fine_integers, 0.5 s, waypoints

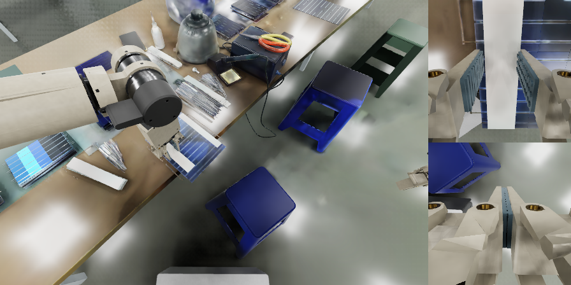R 505 -465 100, 1 0 -100, 5 -100 0, 0. L 621 127 32, 0 0 -100, 76 -66 0, 29. Base. Head 0 62. Camera 382 0 542, 47 0 -88, 0 -100 0
50471,-46467,10032,31390,781,80,0,62097,12685,3198,-28570,-13039,22,2883,0,0,0,16,10818

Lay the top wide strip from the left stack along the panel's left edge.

50400,-46525,9966,31375,817,69,0,61696,12883,2798,-28565,-13082,5,2393,-27,19,-2,0,10792
